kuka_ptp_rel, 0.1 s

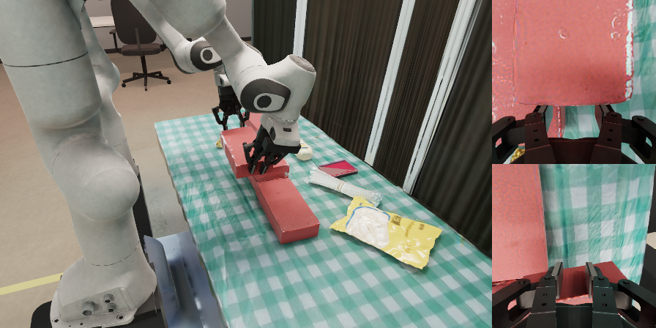R joints 22 -2 -7 -143 23 131 50, 397 -89 159, -21 25 -95, -97 8 23, 25. L joints -16 -9 10 -153 -24 145 62, 413 167 161, 2 -26 -97, -100 7 -4, 45. Camera 98 -792 654, 30 79 -53, 94 -35 0

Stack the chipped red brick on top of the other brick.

R: PTP_REL {A1 0.10, A2 2.15, A3 0.35, A4 2.87, A5 -0.09, A6 -0.68, A7 0.22}
R: GRIP(25.3)
L: PTP_REL {A1 0.56, A2 1.51, A3 0.62, A4 1.68, A5 -0.30, A6 -0.38, A7 0.71}
